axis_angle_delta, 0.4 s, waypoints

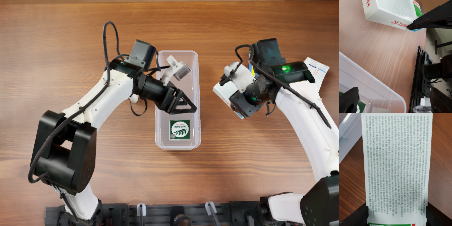R 300 -176 157, 16 16 -97, 65 -76 -2, 49. L 292 -29 161, -22 -86 -46, -61 -25 76, 68. Camera 31 27 911, 30 0 -95, -2 -100 0

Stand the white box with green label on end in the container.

right position: -0.1 3.8 3.5; rotation: 0.09 -0.18 0.98 10.2; gripper: 4.5
left position: 0.3 -0.2 1.3; rotation: -0.44 0.80 0.41 25.4; gripper: 6.8
